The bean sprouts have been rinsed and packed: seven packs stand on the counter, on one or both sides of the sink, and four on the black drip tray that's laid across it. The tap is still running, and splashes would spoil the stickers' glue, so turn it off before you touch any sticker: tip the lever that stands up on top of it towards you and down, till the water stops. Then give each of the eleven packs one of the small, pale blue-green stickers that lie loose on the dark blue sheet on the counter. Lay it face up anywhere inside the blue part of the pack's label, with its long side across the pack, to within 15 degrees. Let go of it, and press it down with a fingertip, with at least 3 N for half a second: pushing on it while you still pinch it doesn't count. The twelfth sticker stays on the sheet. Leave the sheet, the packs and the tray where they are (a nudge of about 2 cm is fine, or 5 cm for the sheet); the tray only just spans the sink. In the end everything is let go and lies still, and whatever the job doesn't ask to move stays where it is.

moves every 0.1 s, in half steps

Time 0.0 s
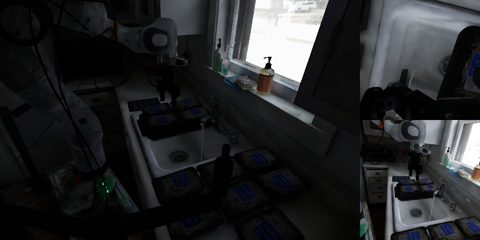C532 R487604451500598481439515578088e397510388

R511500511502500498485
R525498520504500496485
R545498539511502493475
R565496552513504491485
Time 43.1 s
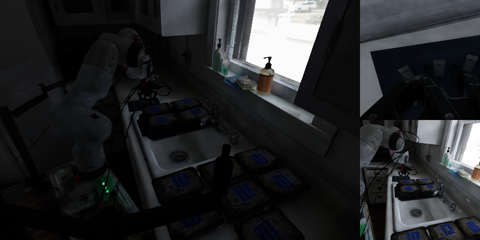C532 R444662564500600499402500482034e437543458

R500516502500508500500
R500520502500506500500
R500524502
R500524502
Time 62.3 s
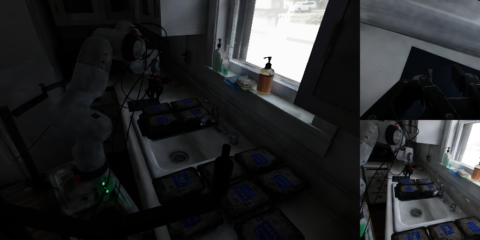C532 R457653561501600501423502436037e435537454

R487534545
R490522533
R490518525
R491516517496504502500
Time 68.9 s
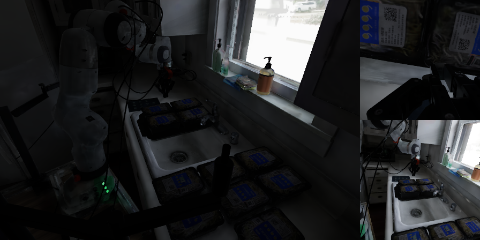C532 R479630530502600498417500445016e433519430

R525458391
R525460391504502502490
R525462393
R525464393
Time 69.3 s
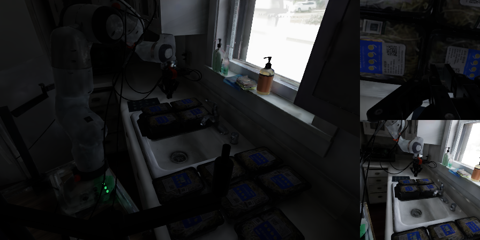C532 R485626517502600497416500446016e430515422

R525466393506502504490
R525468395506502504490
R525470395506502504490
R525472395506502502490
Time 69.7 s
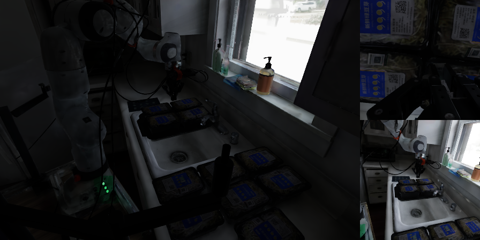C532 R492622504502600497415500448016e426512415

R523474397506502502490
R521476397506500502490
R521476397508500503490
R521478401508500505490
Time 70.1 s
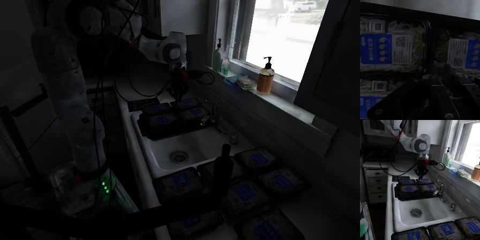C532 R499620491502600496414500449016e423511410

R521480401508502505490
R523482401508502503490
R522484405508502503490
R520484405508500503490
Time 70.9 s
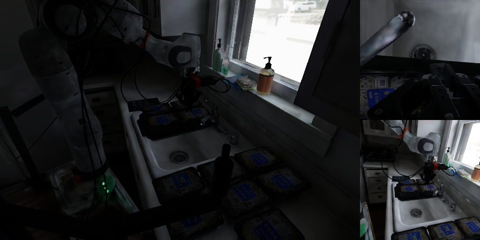C532 R512618464500600496412499453016e420509402

R522492407508500501490
R524494407506500500490
R524494407506500498490
R526496408506500498490
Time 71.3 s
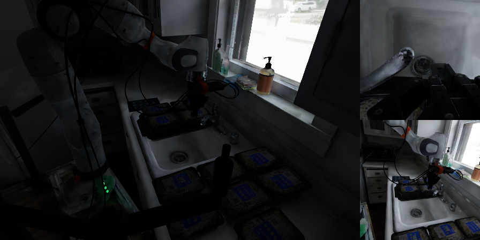C532 R518618451500600497411498455016e420509400

R526498408
R528500406
R530500408506498498490
R532502410504500496490
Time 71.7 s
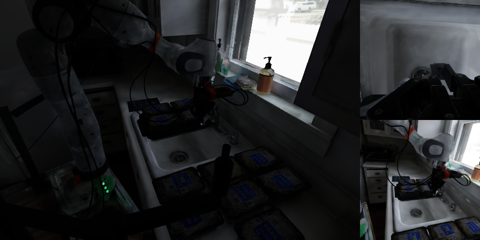C532 R524618438499600497410498456016e421509398

R534506410
R536508414
R540512414504498496490
R546514415504500496490
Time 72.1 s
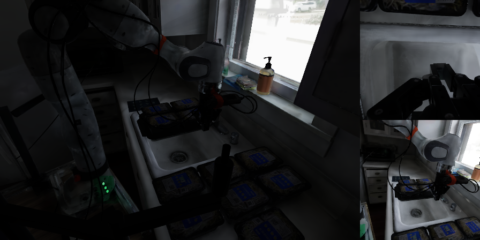C532 R528619426499600497409498458016e421509397

R548514417504500496490
R552514415504500496490
R554514415504500496490
R554514417504500496490
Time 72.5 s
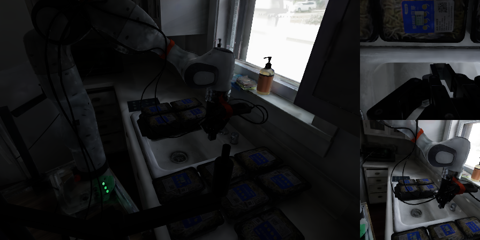C532 R534622411498600497409497460016e426510397

R556516420506500496490
R556518420506500494490
R555520424506500494490
R555522424508500495490
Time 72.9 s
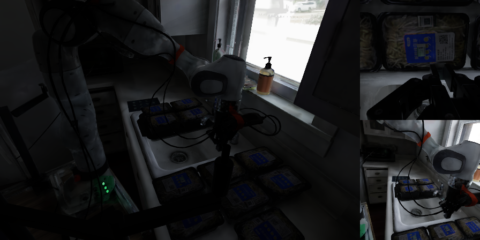C532 R540625400499600496408497461016e431511397

R555524426508500497490
R555524426508500497490
R555526424506502496490
R557528422506502494490
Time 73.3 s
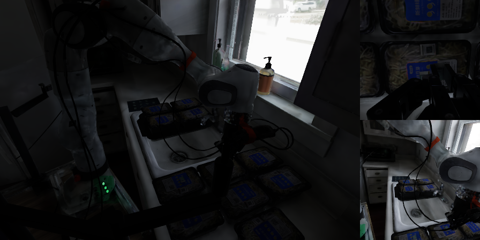C532 R546629386498600496408497462016e440514398

R557528424506502494490
R555530428506500494490
R550530435506500494490
R546526445506500494490
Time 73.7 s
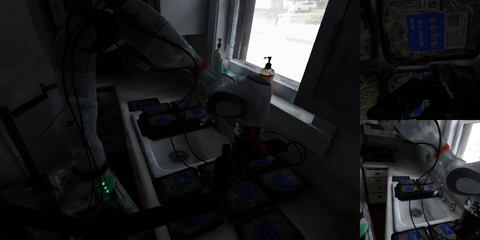C532 R552634376497600497407496463016e448517398

R541522453507500492490
R537516462507500492490
R528508472507500492490
R524506478507500492490
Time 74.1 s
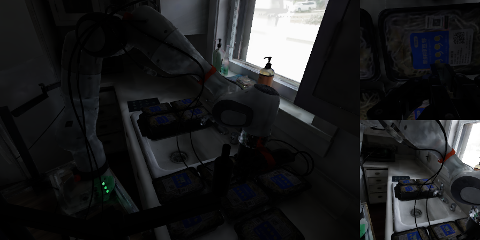C532 R555638371497600497407496464016e452520398

R521506483507500492490
R519506483507500492490
R519508483505500492490
R519508483505500492490
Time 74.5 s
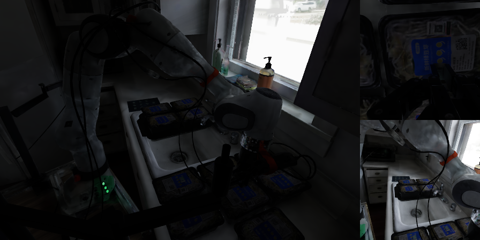C532 R556639369497600497407496464016e455521398

R519508483507500492490
R517504485507500492490
R515500489507498492490
R513496491507498492490
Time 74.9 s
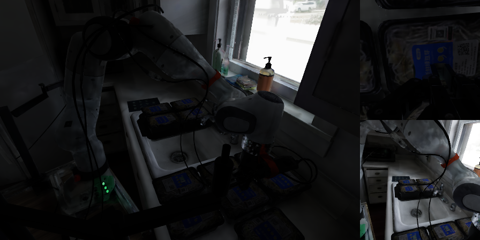C532 R557641367497600497407496465016e456522398

R512494495507498492490
R512492495507500492490
R512492495507500492490
R508494495504500494490
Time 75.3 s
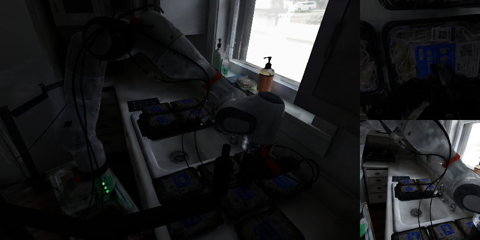C532 R558641367499600499407498464016e456522397

R504496496
hold
hold
hold
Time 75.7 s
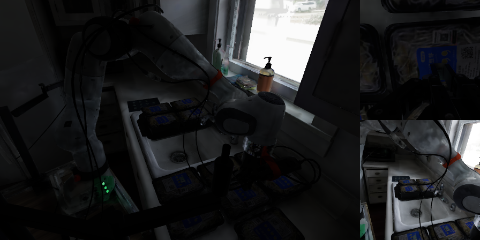C532 R559641367500600500407500464016e456522397

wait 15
R498506500
R498512498
R500518496500498500490
R504522494
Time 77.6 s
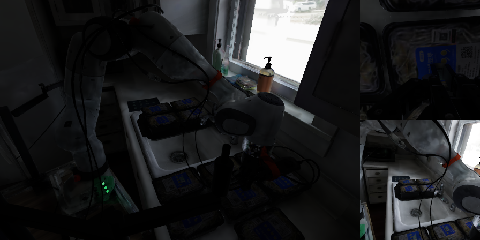C532 R558642367500600500407499464016e457522397

R506522494
R506524496
R508522497
R508522497
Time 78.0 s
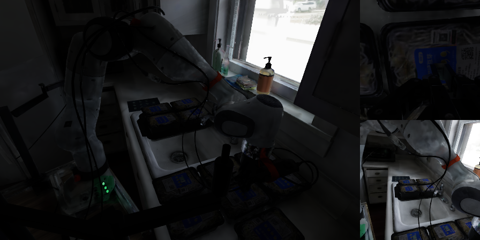C532 R558643367500600499407499464016e457522397

R508518497
R508516497
R508514497500498498514
R508512497500498498511
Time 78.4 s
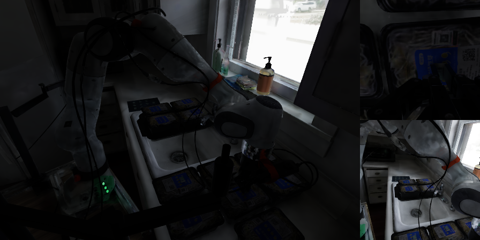C532 R558644366500600499407500464016e457523397

R506502498500498498511
R506492498
R504486500
R502480500
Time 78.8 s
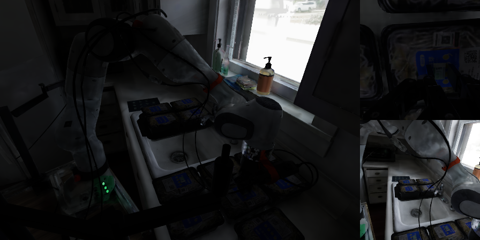C532 R559645366500600499407500463027e458523397

R502482500500500500473
R500482500500500500473
R500490500500500500477
R500496500500500500488
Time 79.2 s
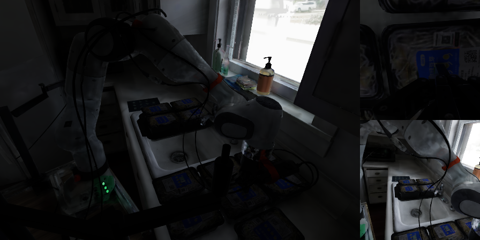C532 R559644366501600499407500463001e458523397

R500502500
R500506500
R500510500
R500514500
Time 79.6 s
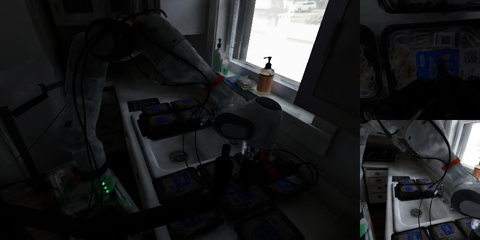C532 R559645366501600499407500463000e458523397

R500514500
R500514502
R500518502
R500520502
R500522502
R500524502
R500524502
R500524502
R500524502
R500524502
R500524502
R500524502
R500524502
R500524502
R496504506
R493486512
R482476529
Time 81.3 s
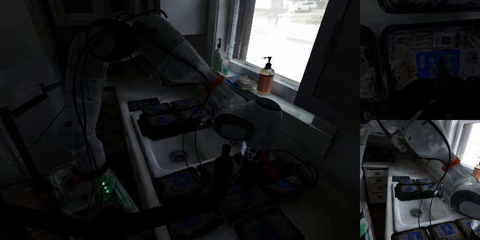C532 R559645366501600499407501464000e458523397

R473466544500498500500
R458458565
R447450577498498502500
R440448582498498502500
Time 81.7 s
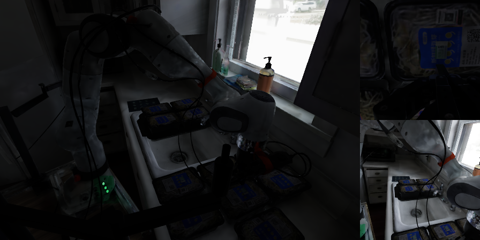C532 R556642375502600500408502461000e453520398

R434450584498498502514
R430452582
R431454578496498502500
R431456578496498502494
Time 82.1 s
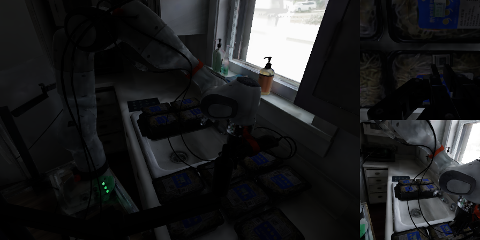C532 R550636388502600500409502459013e444515399

R431458578496498502493
R431460578
R431462576496500504500
R431462576496500504500
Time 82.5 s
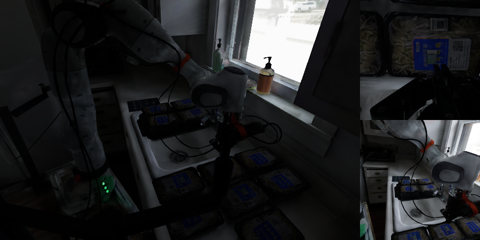C532 R543633401502600501410502457007e436512398

R433462572496500502500
R433464572496500502508
R433464572496498502508
R433466570494498502505
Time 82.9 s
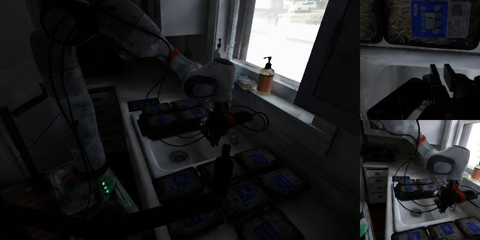C532 R535629414501600502411502454015e429510398

R435468570494500502500
R435470570494500502500
R437470566494500502500
R437472566494500500508
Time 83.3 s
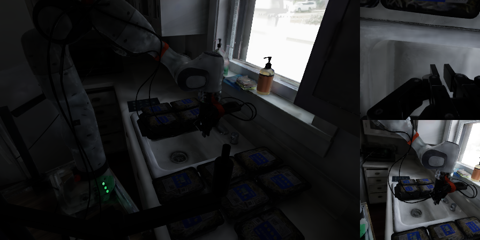C532 R528626427501600502412502452017e423509397

R439472566494500500508
R439474566492500499505
R439474566492500499500
R441476566492500499500
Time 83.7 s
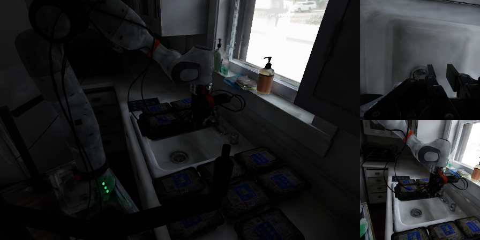C532 R520624440501600502413502450024e419509397

R444476564492500499500
R444478564494500500508
R444480564494500500508
R444482564494500500505
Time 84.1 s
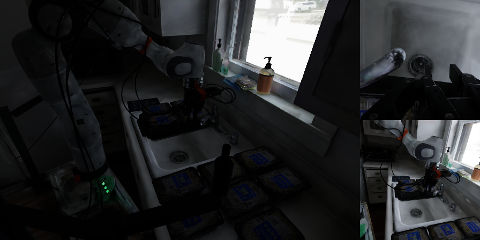C532 R513623452501600502415502448032e417509398

R443484568
R443484570494502500500
R443484570496502502500
R445486572496500502505
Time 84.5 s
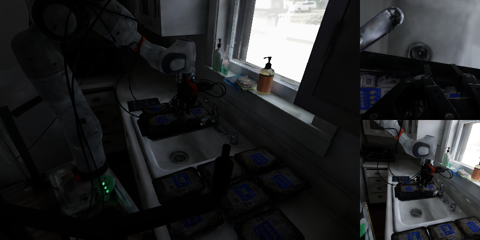C532 R505622464501600501416502446032e416509399

R447486575496502502505
R451486575496502502500
R453488579
R454490583498502502500
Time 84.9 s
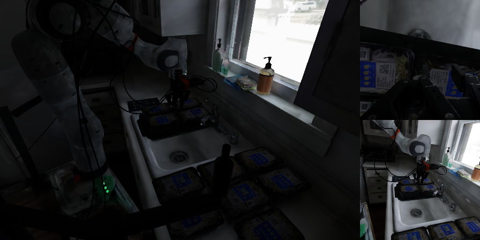C532 R497622476502600501417502444037e415509401

R456494583
R458498585496502504500
R458502587496502502500
R460504590496502502500
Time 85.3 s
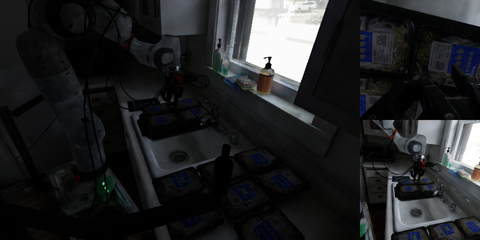C532 R489622488502600501418502442037e416509404

R460506590496502502500
R462506592496502502500
R464506590496502502500
R464510592498500502500
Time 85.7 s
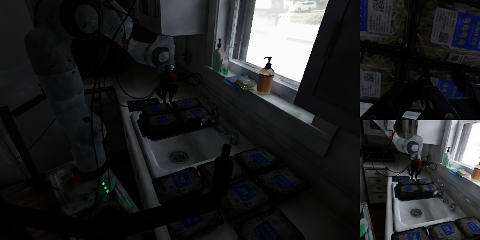C532 R483624499501600501419501441037e419510409

R464512592
R466514592496502500500
R466516592496502498500
R468518594496500498500
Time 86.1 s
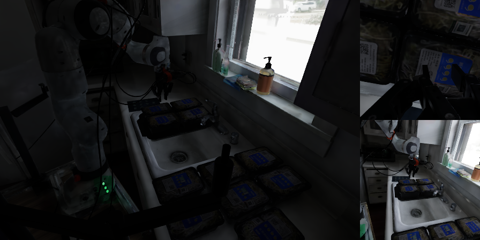C532 R474627512499600501421500439037e423512416

R470518592
R472522592496500496500
R472524592496500496500
R472526590496500494500
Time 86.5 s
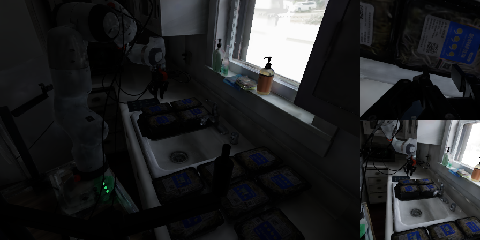C532 R467630524498600501422499437037e426515423

R472528592496500494500
R472530592498500494500
R474530592
R474534592498500496500
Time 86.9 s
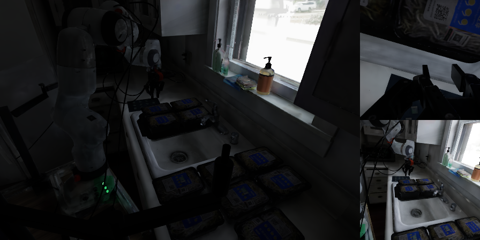C532 R460635536498600501424499435037e430519431

R474536592
R474536592496500494500
R472540592496500494500
R472542592496500494500
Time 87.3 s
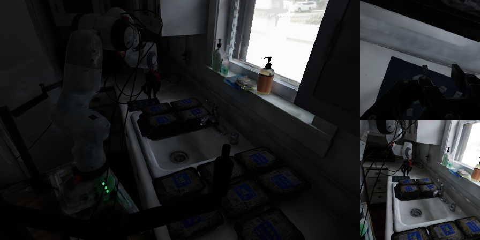C532 R454640546498600501425499434037e432524439

R472542590496500496500
R474546588496500496500
R474548586496500494500
R474548582496500494500
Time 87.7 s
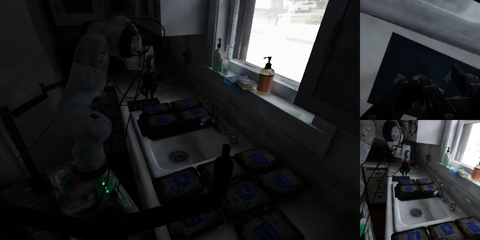C532 R447648559498600502427500432037e433533450

R477550579494502494500
R481546569494502494500
R490542559494502494500
R497534550494502494500
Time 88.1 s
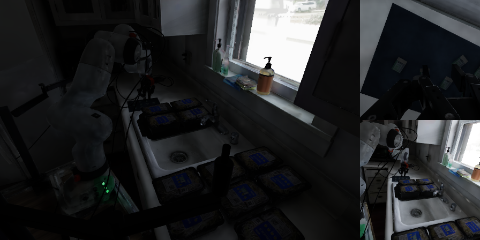C532 R441654567497600502428499431037e433540457

R501528542495504492500
R506518530495504492500
R508514525495504492500
R511514519495504492500
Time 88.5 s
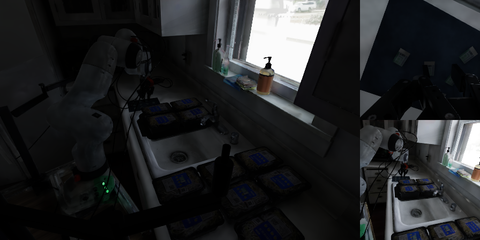C532 R439658572496600502429499430037e433546461

R513514515495504490500
R511514515495504490500
R511516513495504490500
R511516513495504490500
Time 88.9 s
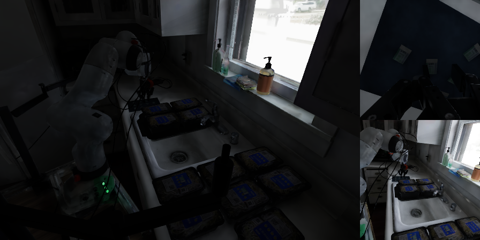C532 R438660574496600502429499430037e433548462

R513512511495504490500
R515508509495504490500
R518502505495504490500
R518500503495504490500
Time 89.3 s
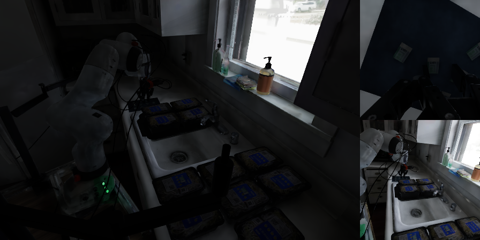C532 R438662575496600502429499430037e433549464

R518498501495504492500
R518498501495504492500
R514500503497504492500
R508502503498502494500
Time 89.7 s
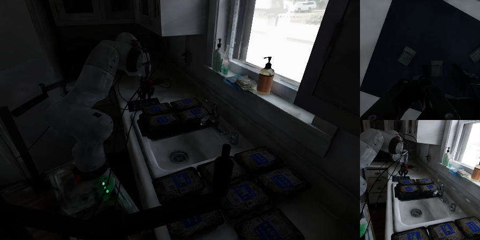C532 R439661575499600500428500430037e433550464

hold
hold
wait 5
R500504502500502502500
R500512506500504502500
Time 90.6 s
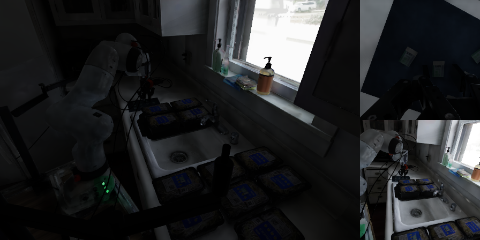C532 R440662575501600500428501431037e432551465

R500516506
R500520506
R498518504
R498514506
